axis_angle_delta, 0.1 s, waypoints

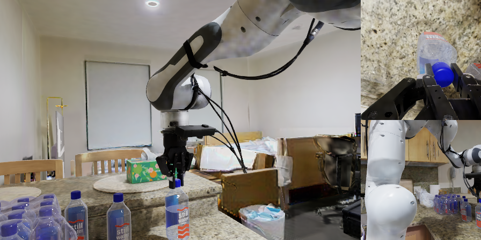R 558 -85 199, 0 -1 -100, 2 100 -1, 29. Camera 25 405 381, 72 -70 2, -69 -72 -3

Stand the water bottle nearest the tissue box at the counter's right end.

position: 2.1 -6.5 0.0; rotation: 0.42 0.13 0.90 1.7; gripper: 0.0
